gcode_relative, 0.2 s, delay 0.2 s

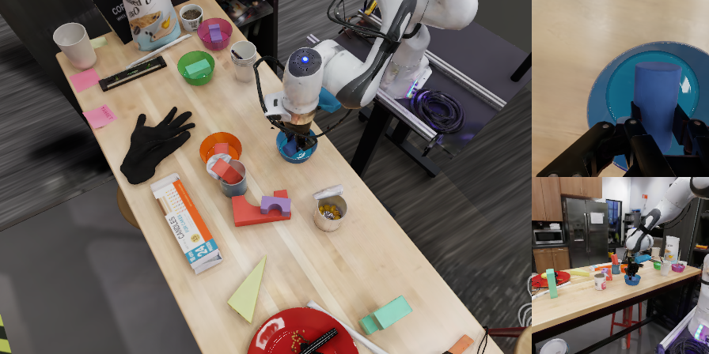R 480 -7 37, -2 -2 -100, -1 100 -2, 31. Camera 934 366 976, -31 -33 -89, -74 68 0

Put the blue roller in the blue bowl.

G91 G1 X0.0 Y0.0 Z0.0 A0.0 B0.0 C0.0 S0.0
